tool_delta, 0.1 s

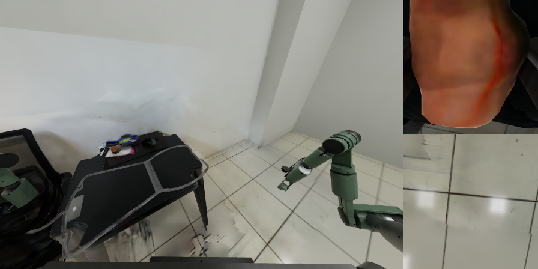R 449 541 408, -1 96 29, 75 -19 63, 75. L -801 632 300, 6 100 -6, -66 9 74, 57. Base. Camera 536, 0 50 87, 100 0 0

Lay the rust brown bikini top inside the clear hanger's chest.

R500500500 L500500497500500500494 B500500500
